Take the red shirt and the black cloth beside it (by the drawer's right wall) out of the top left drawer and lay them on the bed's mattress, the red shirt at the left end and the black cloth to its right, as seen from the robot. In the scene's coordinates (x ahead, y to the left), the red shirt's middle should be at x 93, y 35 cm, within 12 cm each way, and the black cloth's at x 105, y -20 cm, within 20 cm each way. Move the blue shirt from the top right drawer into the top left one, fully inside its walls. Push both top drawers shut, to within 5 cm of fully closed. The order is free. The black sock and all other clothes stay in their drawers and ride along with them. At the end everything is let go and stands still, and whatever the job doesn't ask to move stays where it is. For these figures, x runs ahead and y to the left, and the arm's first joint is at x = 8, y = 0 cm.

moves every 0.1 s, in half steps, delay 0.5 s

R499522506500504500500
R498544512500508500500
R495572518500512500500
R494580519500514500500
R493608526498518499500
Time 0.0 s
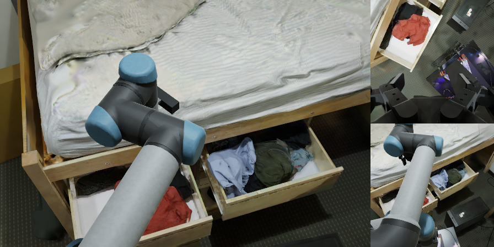C553 R476704386497600499574501433085

R492626530498522499500
R490646534497524501500
R490648534499524502500
R488650534499524502500
R488650534498526499500
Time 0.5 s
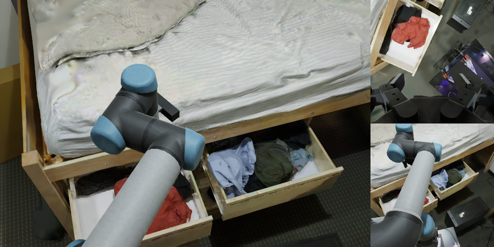C553 R475718390498600500567501426085

R488648534498526499500
R489650533498526499500
R489648533499524502500
R489650533497524501500
R489648533497524501500
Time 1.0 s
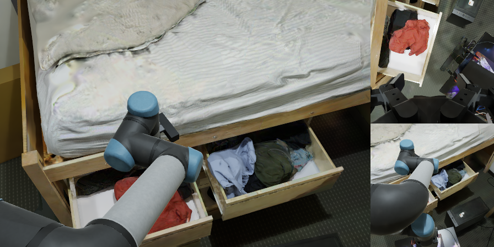C553 R474747398498600500554501416085

R488650530498526499500
R489648533498526499500
R490648534498526499500
R489648535498524499500
R490648534500524500500
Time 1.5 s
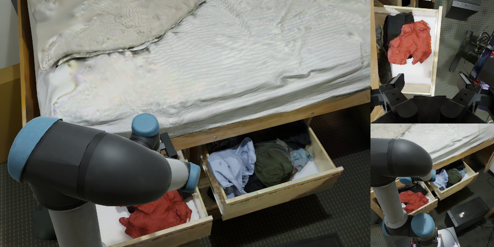C553 R472780407498600500536501407085

R490648534500526500500
R490648534498526499500
R489648533498526499500
R489648533498524499500
R489646533500526500500
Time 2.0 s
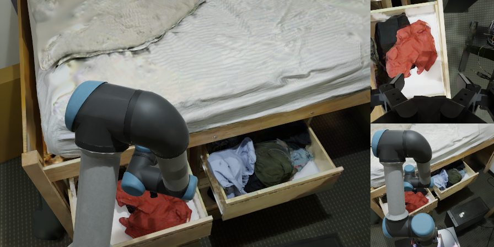C553 R470813415499600500516500401085

R489646535498526499500
R490644534498524499500
R490642531497522501500
R492618523499520502500
R493596517500516500500
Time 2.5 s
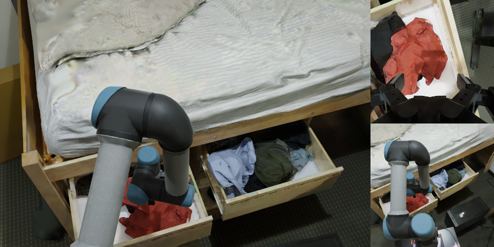C553 R468846424500600501496501400085

R493572512498512499500
R492566510498510499500
R495540504497506501500
R497520498
R497502494
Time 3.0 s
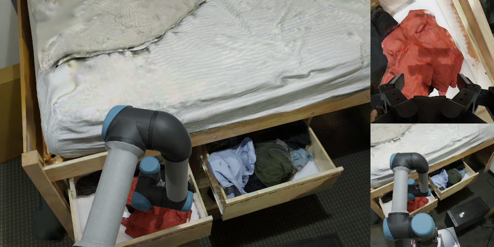C553 R467876432500600500478500402085

R498502495
R498502495
hold
hold
R497516498
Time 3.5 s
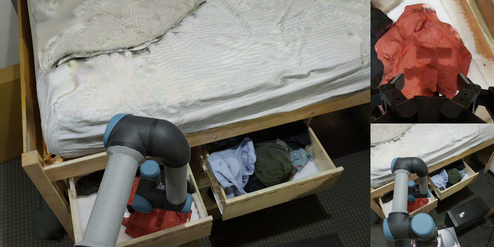C553 R466886434500600500473500404085

R497530498
R495562497500502500500
R496582495
R496602495500504500500
R496606495
R497596498
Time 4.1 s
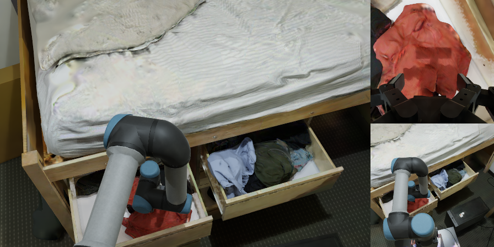C553 R466887434500600500473500404085

R497582498
R498558499
R498542499
R498530499
R498526499
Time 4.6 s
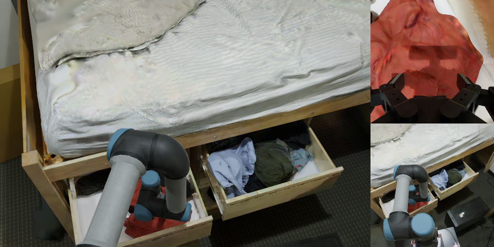C553 R465907433500600500471500404085

R499516497
R499508497
R501502498500500500460
R500502500500500500460
R500500500500500500460
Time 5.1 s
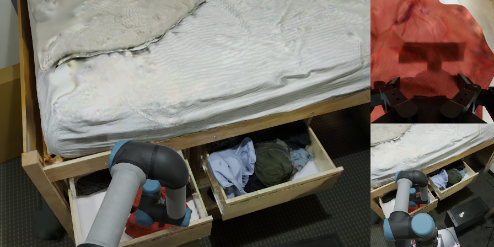C553 R465918433500600500471500404085

R500500500500500500460
R501500498500500500460
R500500500500500500460
R500500500500500500465
R500500500500500500481
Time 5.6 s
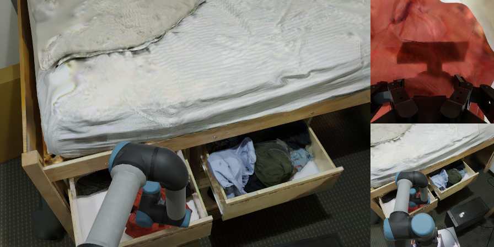C553 R465920433500600500471500404061

R500500500500500500488
R500500500500500500490
R500500500500500500490
R500500500500500500490
hold
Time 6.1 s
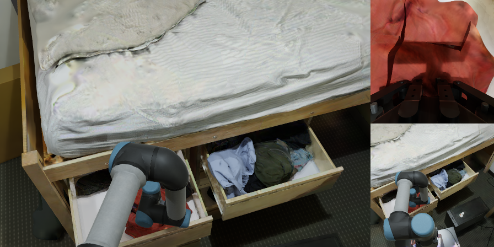C553 R465920433500600500471500404011

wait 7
R500484500
R500466500
R494432499
R487412502
R462400502
R439402503
R416406499
R410410498
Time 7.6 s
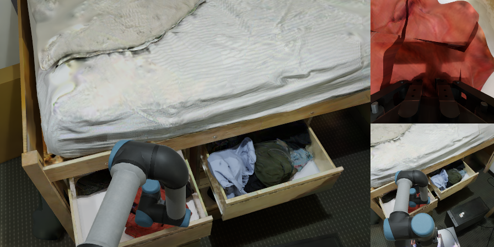C553 R465915432500600499471499404009

R405412498
R405410498
R410400493
R416392490
R434376484
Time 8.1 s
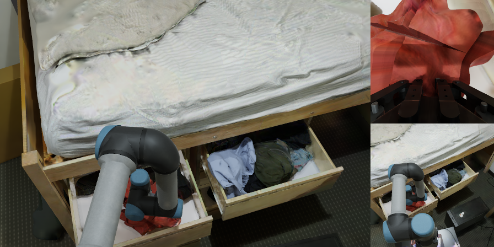C553 R453896431500600499471499404009

R447366480
R474354472
R490350469
R504364472
R506380476
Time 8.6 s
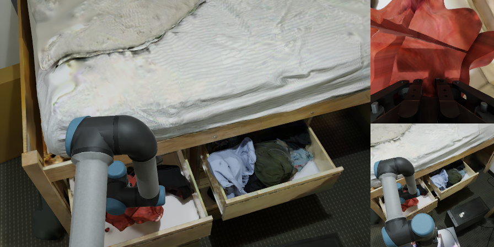C553 R433876428500600499471499404009

R506414485
R504436489
R501468498
R502484501
R502496505
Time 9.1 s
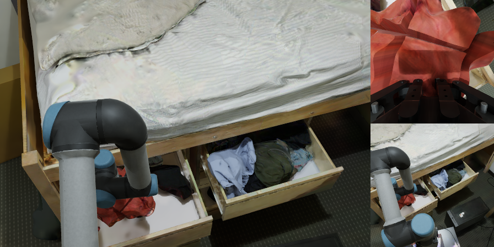C553 R429845421500600499471499404009

R502496505
R500496504
R500496504
R501496503
R501498503
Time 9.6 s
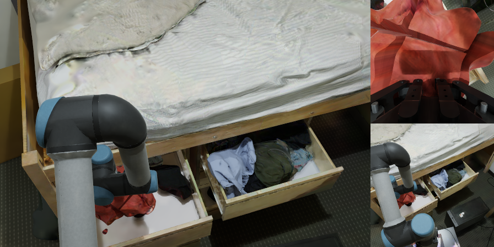C553 R430836418500600499471499404009

hold
hold
hold
hold
R500482500
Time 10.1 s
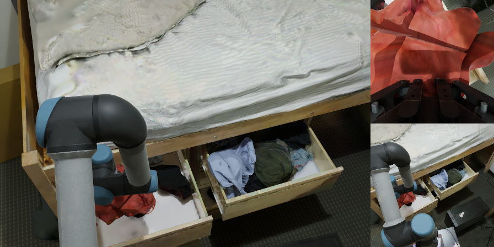C553 R430835419500600499471500404009

R500466500
R501432498
R499414497
R500380496
R500366496
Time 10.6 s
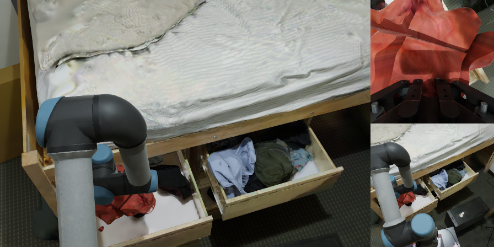C553 R430835419500600500471500404009

R501350494
R498350495
R499350493
R499350493
R499352497
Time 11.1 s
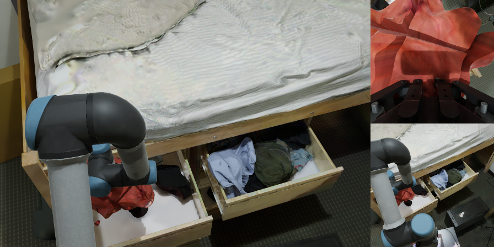C553 R430817418500600500471500404009

R499350502
R494350510
R493350517
R489352528
R487354536
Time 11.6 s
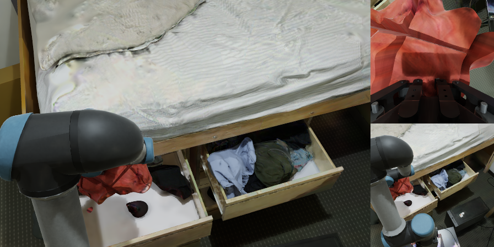C553 R430779417500600500471500404009

R480360548
R477364558
R472374574
R471380585
R464400601
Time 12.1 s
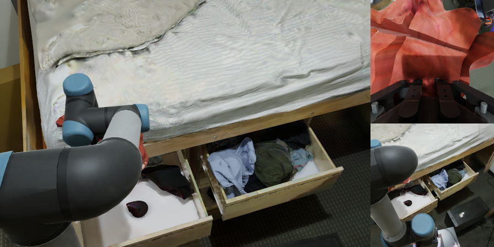C553 R429749421500600500471500404008

R461412611502500501492
R455438626
R452454631503500502492
R448480638504500500492
R450494639506500501492
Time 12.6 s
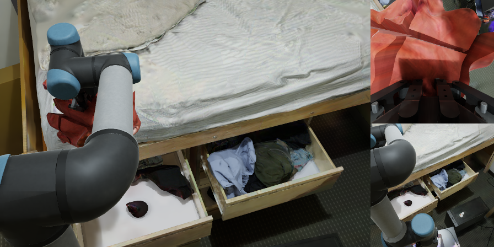C553 R424719437500600500471500404008

R449514641
R450522639503500502492
R451538633503500502492
R455548626505498503492
R460572604
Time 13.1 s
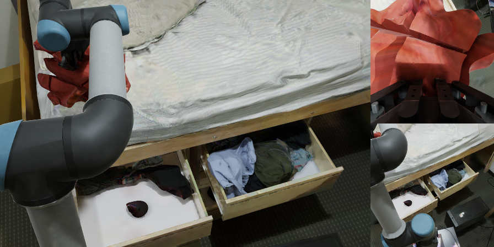C553 R414706466499600503471503404008

R465590588502500501492
R476610555
R482618536
R490610517
R489596515
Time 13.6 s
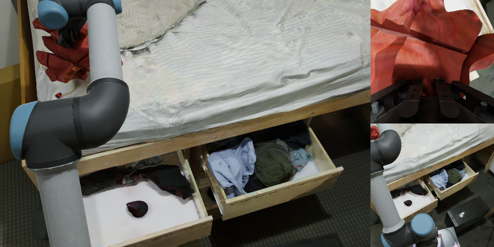C553 R405712496497600508471507405008

R493576508
R495564502
R495558497
R495558497
R497554498
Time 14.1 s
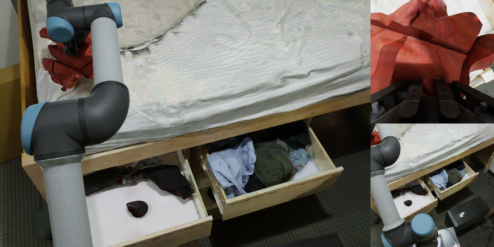C553 R401734508497600509470507405008

R497550496
R497534496
R497522496
R497512498498498499540
R497512498498498499540
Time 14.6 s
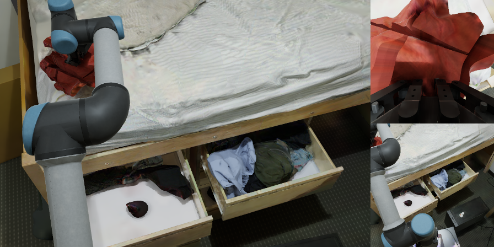C553 R400746509497600509470507405008

R497512498498500499540
R498508499500500500534
R498504499500500500522
R500502500500498500509
hold
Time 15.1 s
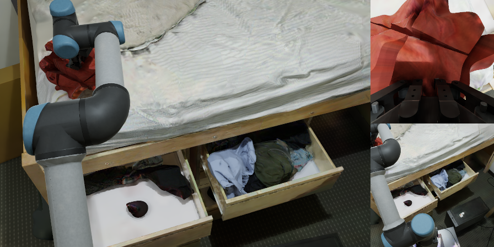C553 R400750508497600508471507405014

hold
hold
hold
hold
hold
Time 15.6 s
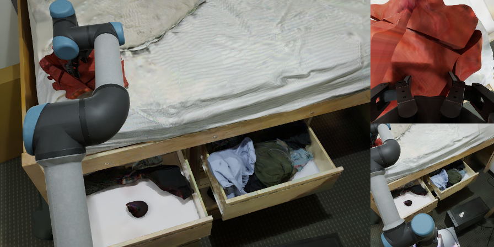C553 R400751508497600508471507405053

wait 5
R499484497
R500468496
R502434492
R503408490
R510384483
R515378477
R532400458
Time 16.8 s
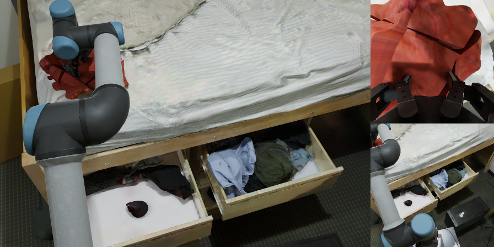C553 R400749508497600508471507404053

R544424446
R567468421502502501508
R580490410502502501508
R595512395502500501512
R598514394503500499505
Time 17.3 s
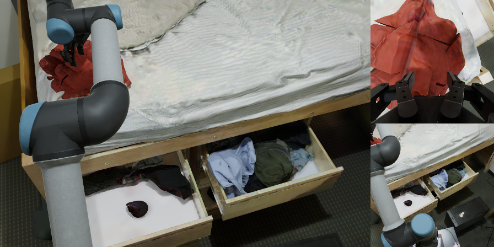C553 R402731504497600507471506404053

R600520391501500498509
R599520393500500500505
R598524394500500500509
R600530395502502501505
R598544401502502501509
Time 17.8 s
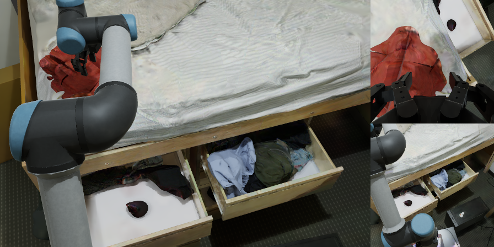C553 R418728485497600508471506405063

R601556410503504502505
R596574423503504502508
R594586434503506502500
R585602451503508502505
R580612462503510502500
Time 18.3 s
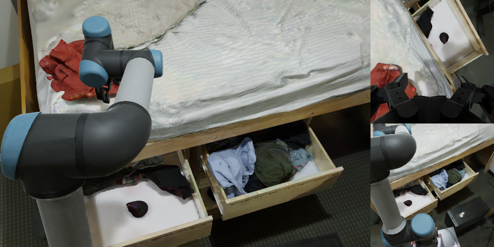C553 R440735461497600508470507405074

R570624482505510503500
R564632492504510505500
R553638507504512505500
R550640514504512505500
R544640520504512505500
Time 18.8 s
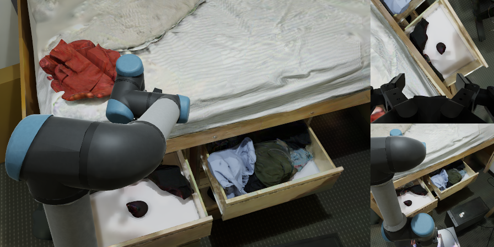C553 R461754445496599510466508406083

R544642520504512505500
R543642522504514505500
R545642523504514505500
R545640523504512505500
R545640523504512505500
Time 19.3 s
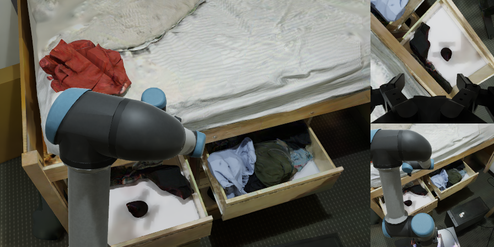C553 R474784446494599514458511410084

R542640523505512503500
R541642525504512505500
R536642527504510505500
R531642531503510504500
R519642536503508502500
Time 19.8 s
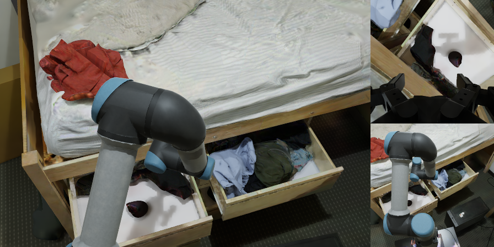C553 R484817450492598518449512415084

R512644541502506501500
R498640545
R490638547
R486618542
R487602536
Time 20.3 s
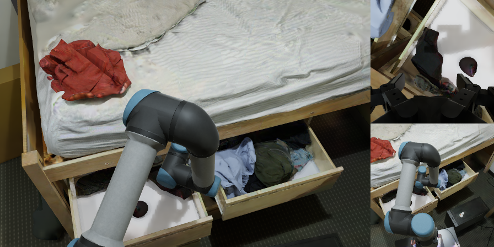C553 R492849456491597522442513420084

R490570526
R492552518
R495524509
R496512503
hold
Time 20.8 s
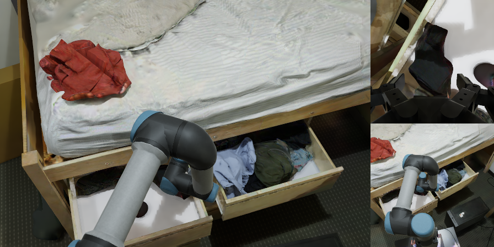C553 R491879466491597523440514421084

hold
hold
hold
R501516498501500494500
R502532497502500488500
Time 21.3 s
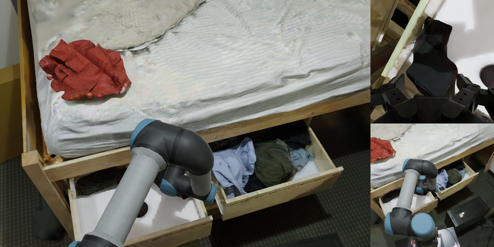C553 R490887469491597523440514421084

R505564496505500475500
R506584494506498469500
R510604494507498467500
R510610494506498469500
R513598498504500481500
R511584501500500491500
R508556502
R505542503
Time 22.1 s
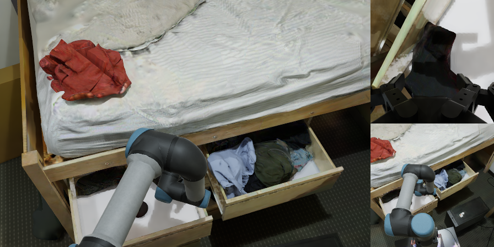C553 R491899468506596526444525421084

R504528500
R504528500
R503516499
R503508499
R502502497500500500460
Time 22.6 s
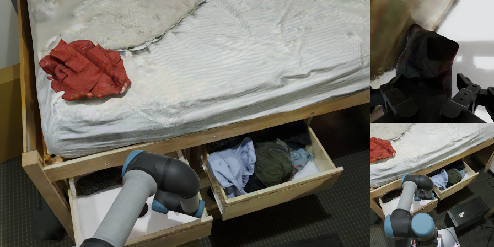C553 R493918468517595528447532421084

R503500499500500500460
R503500499500500500460
R502502497500500500460
R501500498500500500460
R501500498500500500460
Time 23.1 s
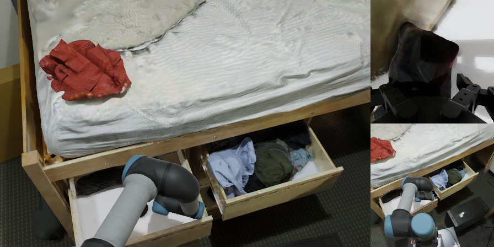C553 R493922468517595528447532421084

R500500500500500500460
R502500501500500500460
hold
hold
hold
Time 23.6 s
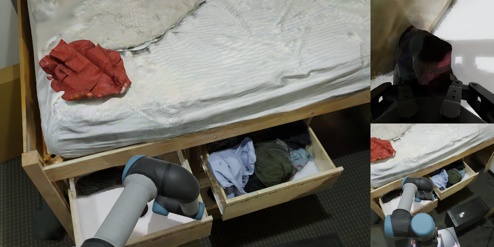C553 R494922468517595528448533421047

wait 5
R497486494
R496474486
R492448473
R492432466502500501460
R493418450502500501460
R496418441503500499460
R501416429501500498460
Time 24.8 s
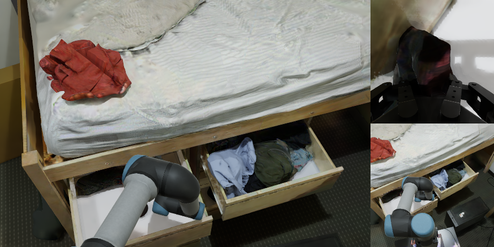C553 R493921467517595528447532421045

R502416426501500498460
R505404429
R506394437
R507376451
R507368458
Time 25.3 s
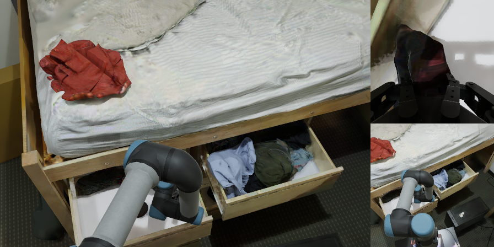C553 R492907455516595527447532421041

R508360470
R506360476
R507376483
R505392487
R505424491
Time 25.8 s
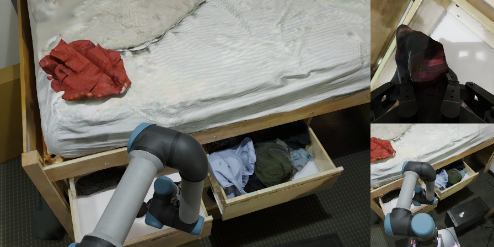C553 R492885438517595527447531421041

R502442497
R502470501
R502482505
R502492505
R502494505
